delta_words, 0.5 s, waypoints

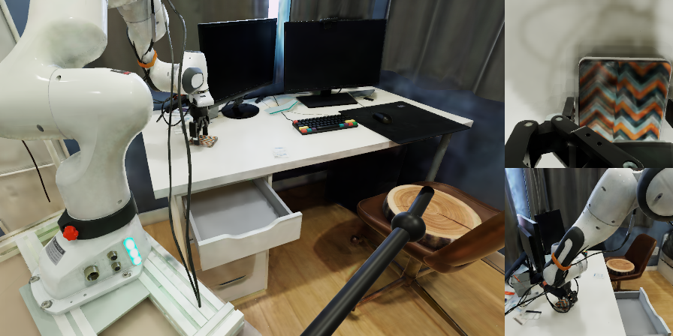R -212 511 1067, -2 100 1, 23 0 97, 88. Camera 523, 0 52 86, 100 0 0

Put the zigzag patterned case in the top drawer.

R right 7 down 6 away 4 tipnear 1 tipright 1 close 47
